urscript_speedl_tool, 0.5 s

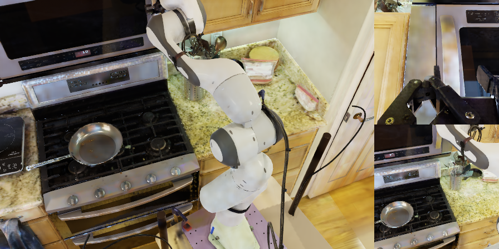R -97 773 1202, -24 67 70, -95 -1 -32, 58. Camera 1556, 0 76 65, 100 0 0

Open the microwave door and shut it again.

speedl(in_tool([-0.002, 0.000, 0.000, 0.00, 0.00, 0.00]), a=5)
rq_move(85)
